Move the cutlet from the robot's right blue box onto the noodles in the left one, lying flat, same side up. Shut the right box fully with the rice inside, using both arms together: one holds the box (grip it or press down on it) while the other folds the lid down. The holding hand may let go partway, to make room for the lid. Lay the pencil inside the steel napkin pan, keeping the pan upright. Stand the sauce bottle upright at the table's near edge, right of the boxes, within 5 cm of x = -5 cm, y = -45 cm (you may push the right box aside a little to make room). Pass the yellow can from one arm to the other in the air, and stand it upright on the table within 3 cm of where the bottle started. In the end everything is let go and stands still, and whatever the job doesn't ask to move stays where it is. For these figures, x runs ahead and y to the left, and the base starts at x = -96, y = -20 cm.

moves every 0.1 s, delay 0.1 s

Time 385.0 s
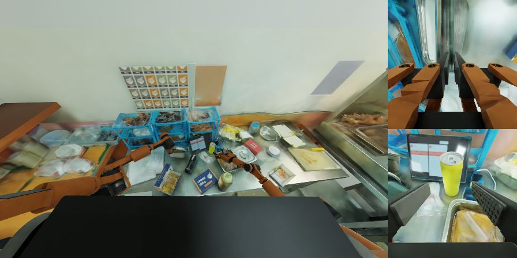C547 R550712383459557572587500550071e617646257 L449713379498597524502524403007e402628299 E500547

L501514500
L501513500
L500515500
L500516500e509505495
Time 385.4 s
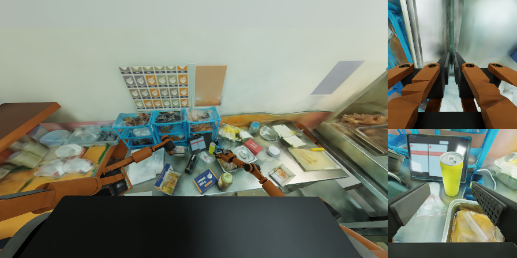C547 R550712383459557572587500550071e617646257 L450719379498597524502524403007e404628299 E500547

L500515500e509504495
L501514499
L500512500
L500510500
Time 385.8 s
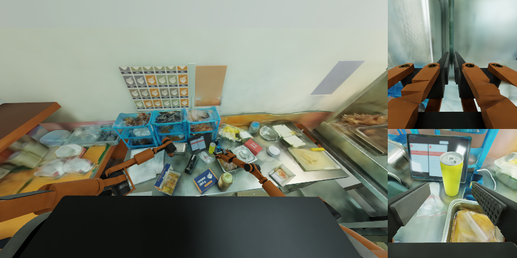C547 R550712383459557572587500550071e617646257 L450725379498597524502524403007e406629297 E500547

L500506500
L500502500
hold
hold
